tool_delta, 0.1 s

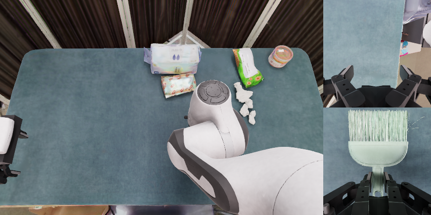R 130 731 192, 5 100 -3, -5 -2 -100, 20. L -359 538 88, 1 100 -2, 4 -2 -100, 85. Camera 843, 0 93 38, 100 -1 0

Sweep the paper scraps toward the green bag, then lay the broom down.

R500506495503500500480 L500500500
